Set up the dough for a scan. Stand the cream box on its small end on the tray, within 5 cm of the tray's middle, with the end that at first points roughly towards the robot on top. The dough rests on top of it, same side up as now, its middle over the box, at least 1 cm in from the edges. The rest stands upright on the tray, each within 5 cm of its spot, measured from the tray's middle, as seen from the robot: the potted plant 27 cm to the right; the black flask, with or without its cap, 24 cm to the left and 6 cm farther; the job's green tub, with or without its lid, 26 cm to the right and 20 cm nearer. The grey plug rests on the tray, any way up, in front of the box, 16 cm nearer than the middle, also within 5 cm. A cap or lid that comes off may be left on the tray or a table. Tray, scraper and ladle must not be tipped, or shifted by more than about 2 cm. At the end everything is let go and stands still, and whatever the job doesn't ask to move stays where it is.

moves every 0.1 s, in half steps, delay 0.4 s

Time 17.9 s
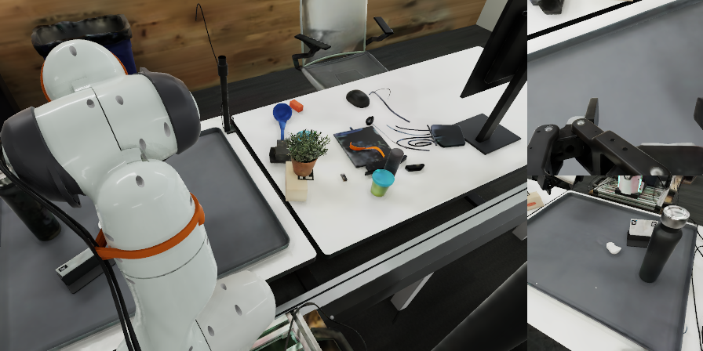C547 R439673428567573513511507401089e451564333

R661556546505482473500
R660558547505482473500
R647556545506484475500
R636554543505486478500
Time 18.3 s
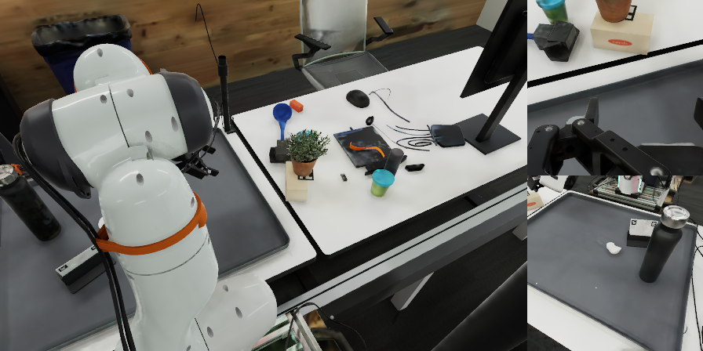C547 R470679435579558520522504403089e454565337

R605546537506488482500
R580538531506490488500
R559532530505492491500
R549526530507492492500
